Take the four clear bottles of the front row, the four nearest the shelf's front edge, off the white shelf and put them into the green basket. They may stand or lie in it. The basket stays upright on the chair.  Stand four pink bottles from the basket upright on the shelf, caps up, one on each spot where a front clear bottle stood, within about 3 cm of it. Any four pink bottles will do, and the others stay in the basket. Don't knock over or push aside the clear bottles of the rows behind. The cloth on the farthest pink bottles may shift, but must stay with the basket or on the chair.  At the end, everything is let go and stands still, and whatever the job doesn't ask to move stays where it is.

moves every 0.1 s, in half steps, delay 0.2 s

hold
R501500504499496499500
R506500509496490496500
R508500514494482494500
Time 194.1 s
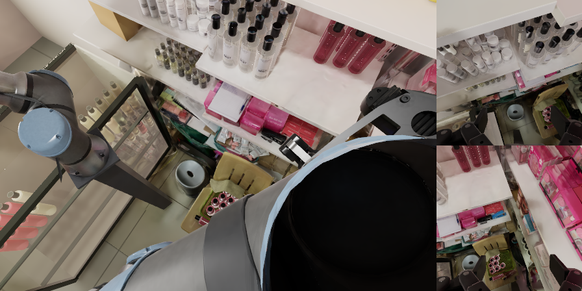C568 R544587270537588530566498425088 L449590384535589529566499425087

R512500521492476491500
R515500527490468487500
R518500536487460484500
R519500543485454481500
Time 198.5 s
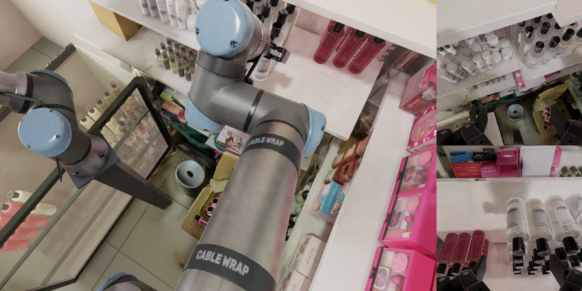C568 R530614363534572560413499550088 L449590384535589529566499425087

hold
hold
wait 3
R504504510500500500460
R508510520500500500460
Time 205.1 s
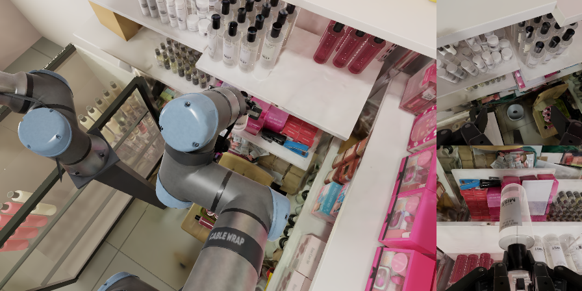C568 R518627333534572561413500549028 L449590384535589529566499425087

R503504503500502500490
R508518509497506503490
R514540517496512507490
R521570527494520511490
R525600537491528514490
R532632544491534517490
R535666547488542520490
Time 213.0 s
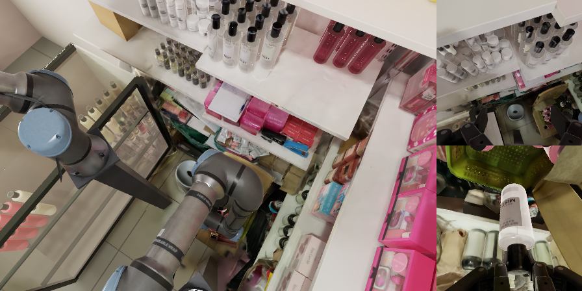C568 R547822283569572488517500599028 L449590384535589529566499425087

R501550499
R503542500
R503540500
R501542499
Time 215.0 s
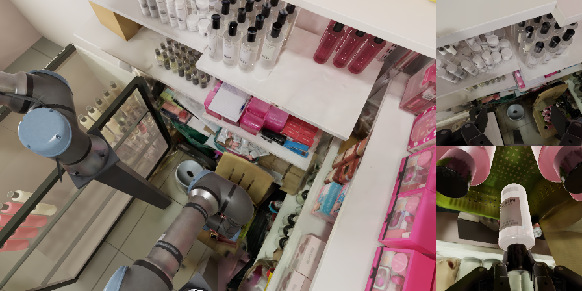C568 R547850282569572488517500598028 L449590384535589529566499425087

R501532501
R501526501
R500520500
R500514500
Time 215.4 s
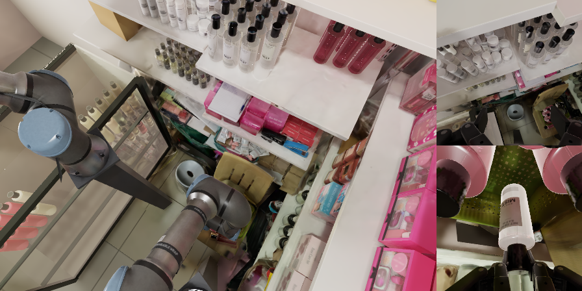C568 R547854283569572488517500598028 L449590384535589529566499425087

R500510500501498501516
R500506500501498501516
R500504500500498500516
R503502500500500500516
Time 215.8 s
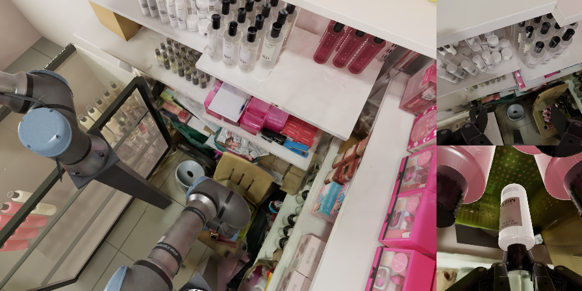C568 R547856283568572488517500599028 L449590384535589529566499425087

R503500500500500500516
hold
R494492500
R484482501
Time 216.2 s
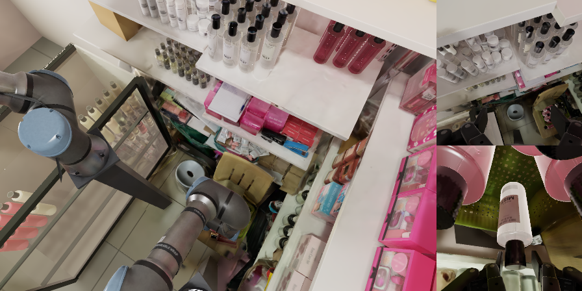C568 R547856283568572488517500599044 L449590384535589529566499425087

R479472504
R474464508
R473460510
R474456508
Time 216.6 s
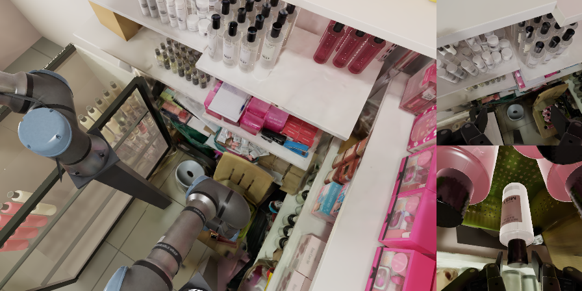C568 R545855282568572488517501599044 L449590384535589529566499425087

R477454508
R480452508
R486460508
R490470507
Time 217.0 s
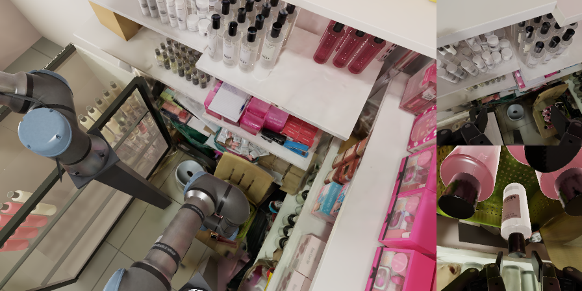C568 R542850283568572488517501599044 L449590384535589529566499425087

R494480506
R497488506
R499492504
R500494506
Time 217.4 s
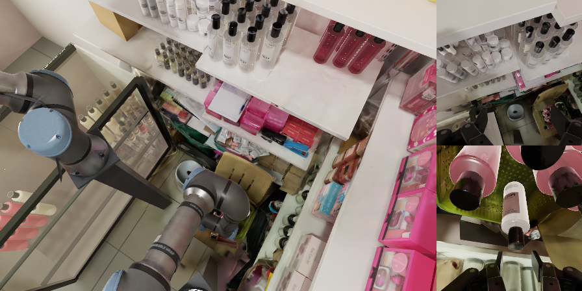C568 R541847283568572488517501599044 L449590384535589529566499425087

R501496504
hold
hold
hold
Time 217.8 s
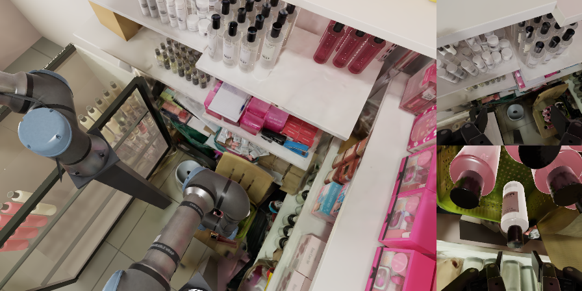C568 R541846283568572488517500599044 L449590384535589529566499425087

hold
R483502500
R442506495
R388508486500500503500
R341508471
R314504455
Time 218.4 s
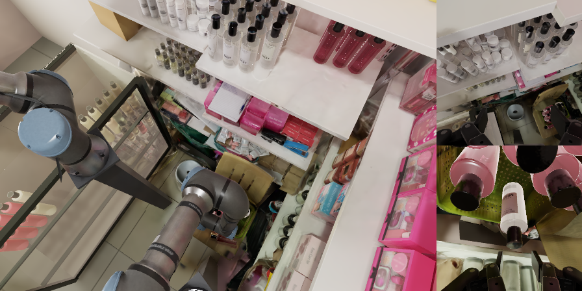C568 R537846284568572488517500599044 L449590384535589529566499425087

R318500442500500500500
R351496444
R400496458
R441496471
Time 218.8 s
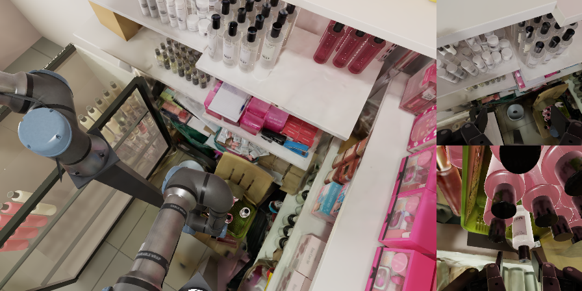C568 R516847279568573489517500599044 L449590384535589529566499425087

R471498484
R486498491
R494500494
R497500497
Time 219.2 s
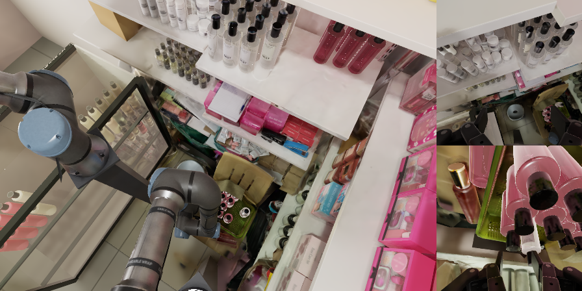C568 R509846276568572489517500599044 L449590384535589529566499425087

hold
hold
hold
hold
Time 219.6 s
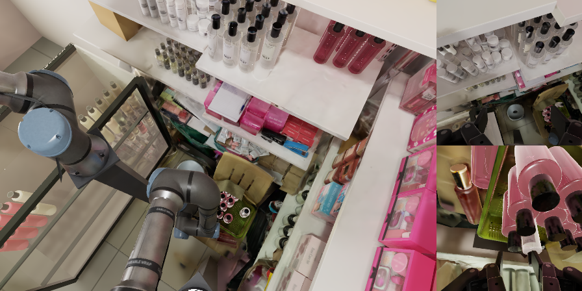C568 R508846275568572488517500599044 L449590384535589529566499425087

R509508497
R517518497
R524526496
R530534491
R533536491
R534536489
R534538489
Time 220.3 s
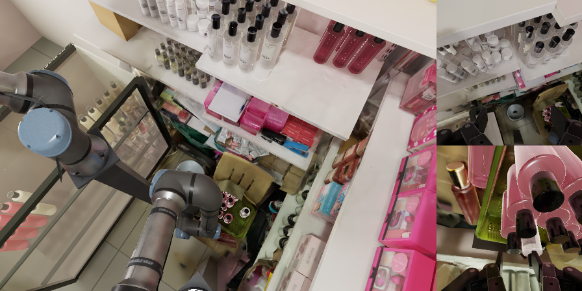C568 R511849275568572489517500599044 L449590384535589529566499425087

R534538489
R527530490
R528530492
R528530492
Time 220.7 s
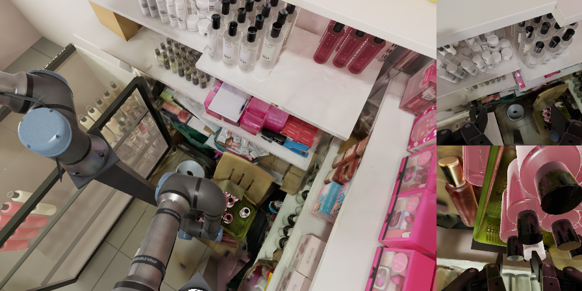C568 R515853274568572489517500599044 L449590384535589529566499425087

R526528492
R524526493
R517520495
R511516495
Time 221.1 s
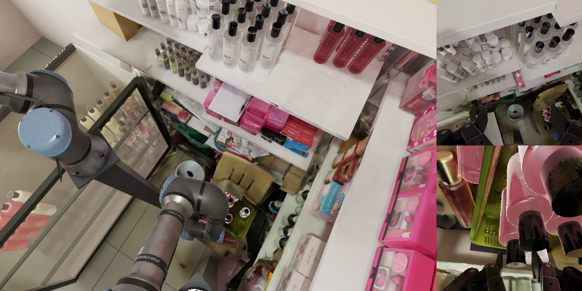C568 R518857274568572489517500599044 L449590384535589529566499425087

R507510496500500500460
R504506496500500500460
R501504496500500500460
R501502496
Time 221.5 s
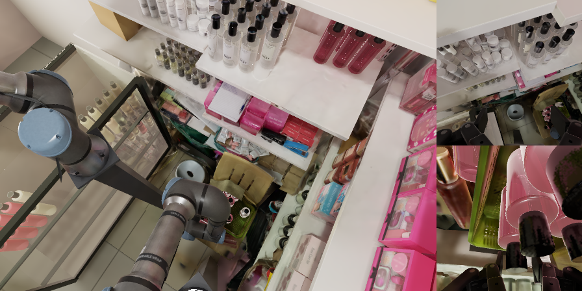C568 R520858273568572489516500599044 L449590384535589529566499425087

R500502497500500500467
R500502497500500500472
R499490499500500500472
R499476499500500500472
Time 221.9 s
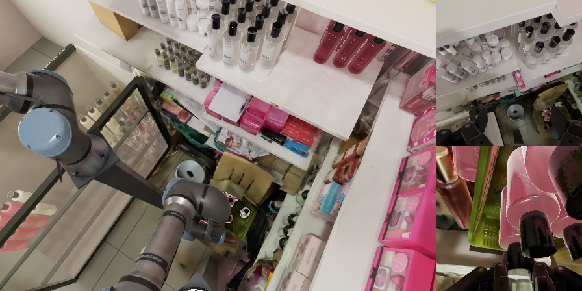C568 R520858273568572489516500599028 L449590384535589529566499425087

R499464499
R500454503
R501450504
R501448504
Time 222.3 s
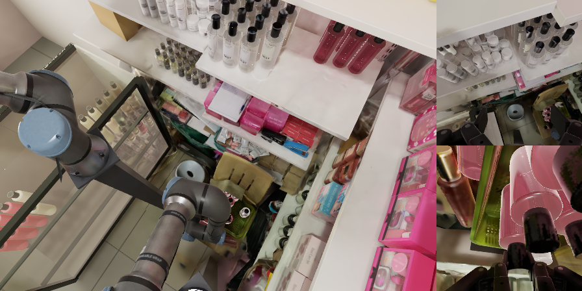C568 R520856272568572488516500599028 L449590384535589529566499425087

R501448504
R501448504
R501458504
R500458506
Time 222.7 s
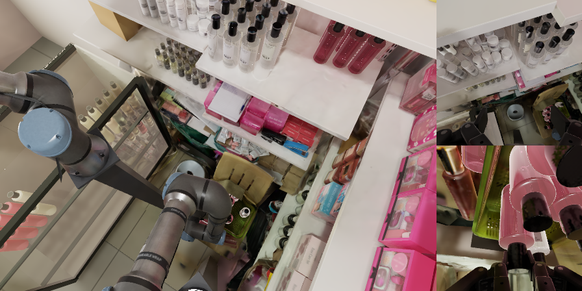C568 R520850272568572489516500599028 L449590384535589529566499425087

R500456506
R500452506
R500450506
R501448504
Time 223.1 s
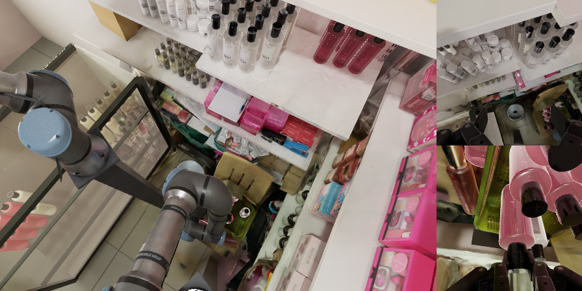C568 R520845272568572488516500599028 L449590384535589529566499425087

R501452504
R500452503
R500450503
R500450503
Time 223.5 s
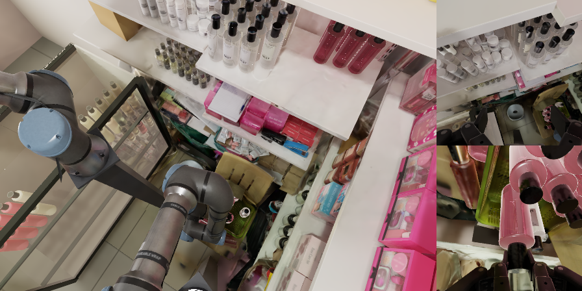C568 R520840272568572489516500599028 L449590384535589529566499425087

R501448504
R500448506
R500446506
R501446504
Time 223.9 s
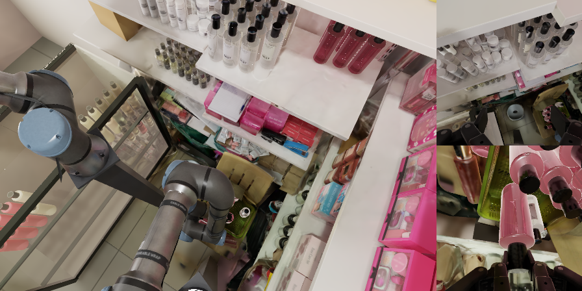C568 R520834272568572489516500599028 L449590384535589529566499425087

R500446503
R500456503
R500456503
R501456504
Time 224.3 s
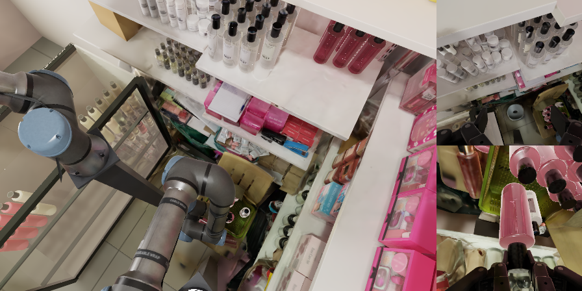C568 R520828272568572489516500599028 L449590384535589529566499425087

R501454504
R501450504
R501448504
R500448503
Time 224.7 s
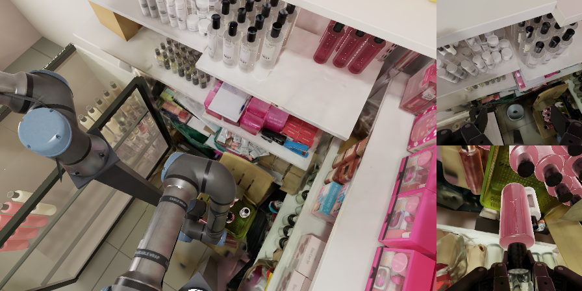C568 R520823272568572489516500599028 L449590384535589529566499425087

R500446503
R500452503
R499462504
R499474504
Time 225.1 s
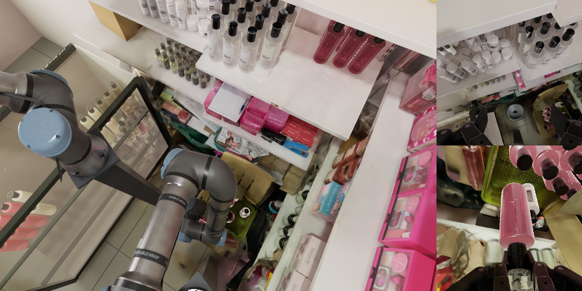C568 R520817272568572489516500599028 L449590384535589529566499425087

R499484504
R500490503
R500494503
R500496503
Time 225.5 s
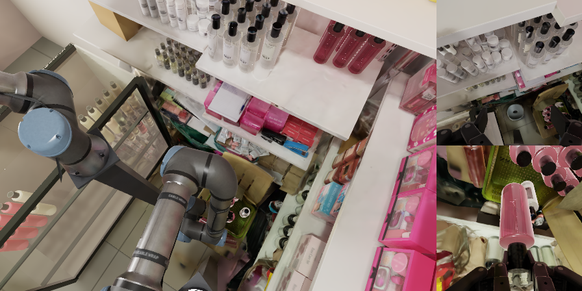C568 R520815272568572488517500599028 L449590384535589529566499425087

R500498503
hold
hold
hold
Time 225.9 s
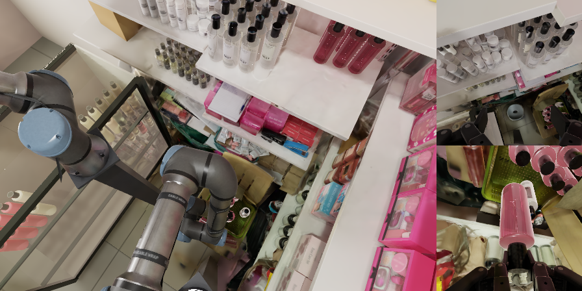C568 R520814273568572489516500599028 L449590384535589529566499425087

hold
R501498504
R504490518
R507474538499496501490
R510456565499492504490
R513432591497488508490
R515410616497484511490
R521384636498482513490
R523360653497478514490
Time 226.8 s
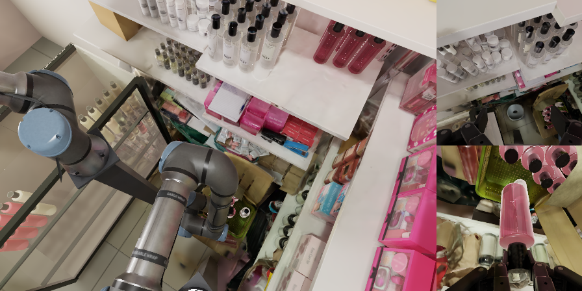C568 R521808282567573491513501599028 L449590384535589529566499425087

R526334664498474516490
R527308669498470516490
R519346629500476511490
R519326626500474511490
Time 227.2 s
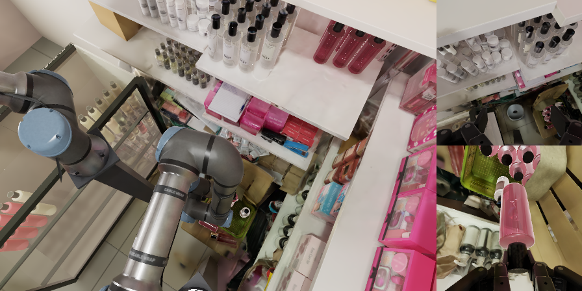C568 R524791301563577496503502600028 L449590384535589529566499425087

R517306623500472511490
R517270626501466513490
R513312599501472510490
R510290591501468510490
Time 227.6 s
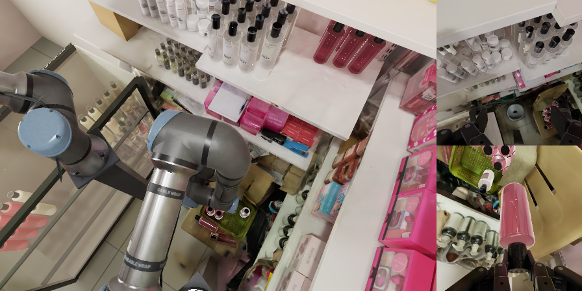C568 R526769317560580504492502600028 L449590384535589529566499425087

R506272581501464510490
R502240574503458509490
R499290554501466507490
R494276542503464506490
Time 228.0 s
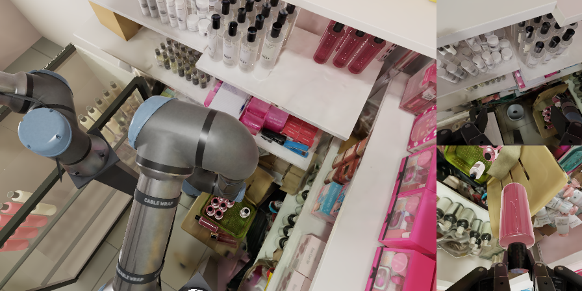C568 R527742329555583512478500597028 L449590384535589529566499425087

R487266527504460504490
R480244511506456503490
R482296504504464501490
R475290488506460500490
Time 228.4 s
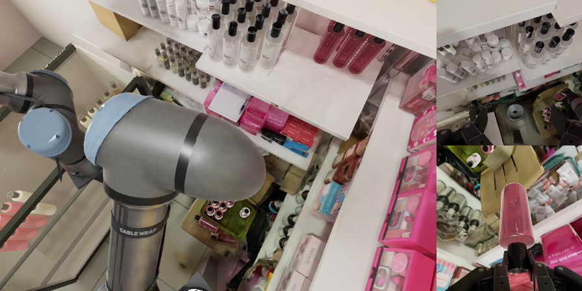C568 R526714334550583522462498593028 L449590384535589529566499425087

R468292473506458497490
R460280458507454496490
R451276444509452494490
R444286431509452492490
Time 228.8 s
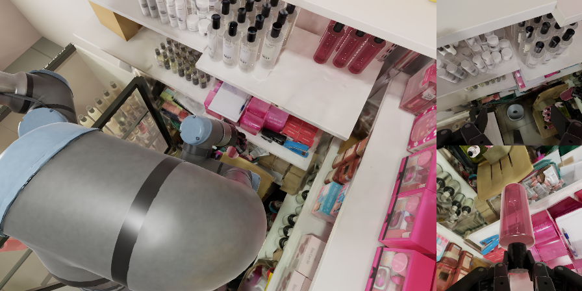C568 R523688333546583532447496585028 L449590384535589529566499425087

R439302423510452490490
R436324417510454487490
R436346414510456487490
R438368416509458486490
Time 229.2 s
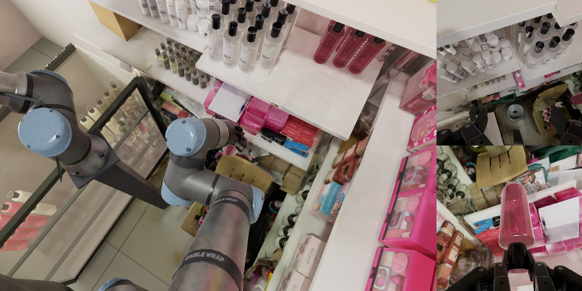C568 R517662325541580544431495572028 L449590384535589529566499425087

R440388419509462486490
R445408426507466487490
R450426434506472489490
R457442444506476489490
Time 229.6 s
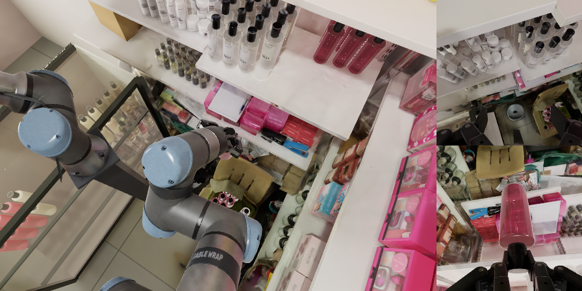C568 R509645315537575554420497559028 L449590384535589529566499425087

R465458456506482492490
R476472467503486494490
R485484479501492496490
R492492489
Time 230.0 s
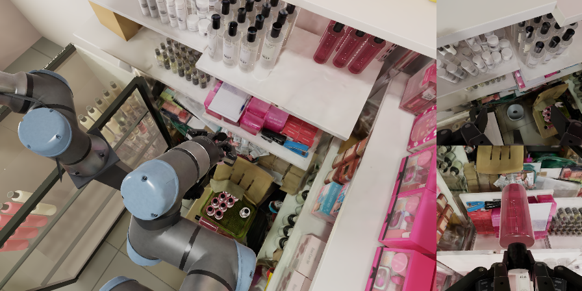C568 R504639308535572559414499552028 L449590384535589529566499425087

R496496493
R497500497
hold
hold
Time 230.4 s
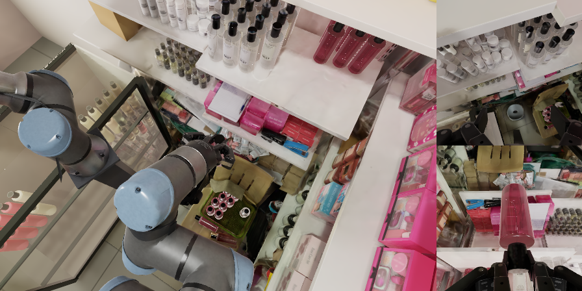C568 R503637307535572560413500550028 L449590384535589529566499425087

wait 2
R504496510
R518482536
R536462577
R558440622
R578426667
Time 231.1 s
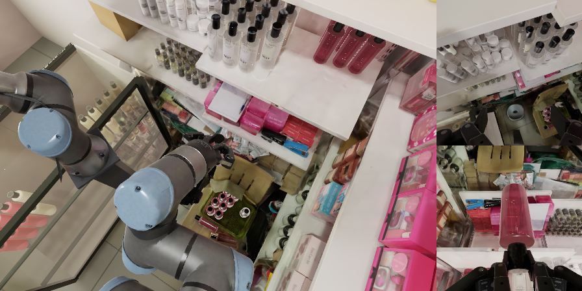C568 R504637309535572560413500550028 L449590384535589529566499425087

R595422704
R608424729
R588446682
R591456685
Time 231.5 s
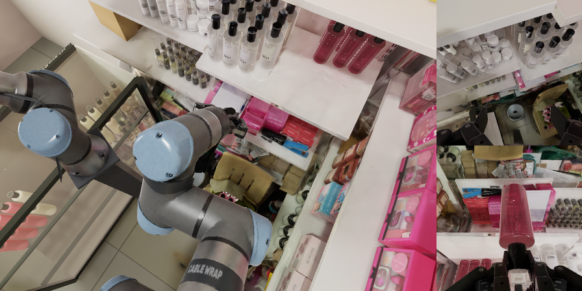C568 R513628329535572560413500550028 L449590384535589529566499425087

R591468682
R591474682
R584482667
R566490631
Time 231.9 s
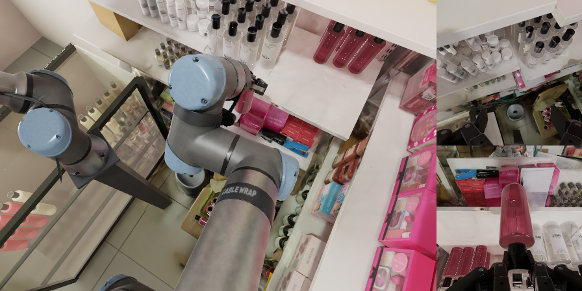C568 R524622352535572560413500550028 L449590384535589529566499425087

R547496588
R529498553
R517500529
R510500513
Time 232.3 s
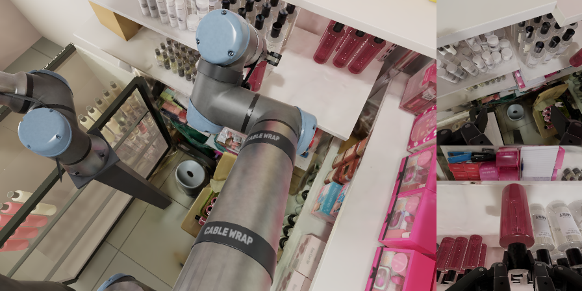C568 R531621367535572560413500550028 L449590384535589529566499425087

R506500506
R504498504
R504498501
hold
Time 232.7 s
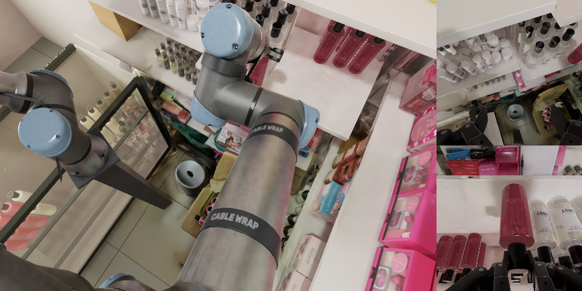C568 R532621368535572560413500550028 L449590384535589529566499425087

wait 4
R504502510
R510504521
R515506530
R519508537
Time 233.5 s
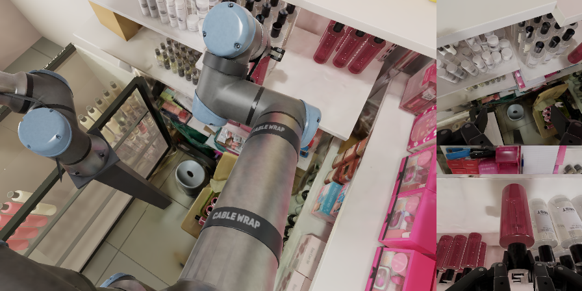C568 R533621369535572560413500550028 L449590384535589529566499425087

R522508540
R523508541
R525508543
R521508536
